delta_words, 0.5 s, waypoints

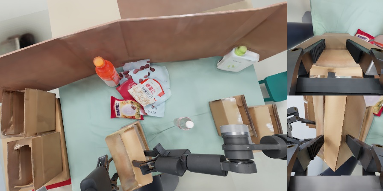R -10 576 -173, -69 71 -16, 63 69 35, 57. L -112 587 -205, 10 99 4, -36 0 93, 55. Camera 868, 0 99 12, 100 0 0

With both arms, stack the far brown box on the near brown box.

R right 3 down 1 near 3 tipaway 0 close 3 L right 7 down 3 tipright 1 close 1
